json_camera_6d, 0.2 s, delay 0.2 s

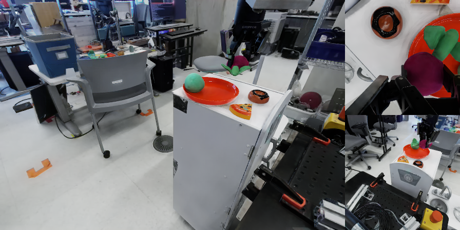R 201 -157 517, -2 83 56, -98 10 -18, 49. Camera 265, 0 -82 -57
{"arm": {"position": [0.201, -0.157, 0.517], "rotation": [0.205, 0.554, -0.807, -0.979, 0.100, -0.180], "gripper": 0.049}}

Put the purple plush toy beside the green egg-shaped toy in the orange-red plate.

{"arm": {"position": [0.143, -0.140, 0.533], "rotation": [0.540, 0.479, -0.692, -0.841, 0.310, -0.443], "gripper": 0.009}}
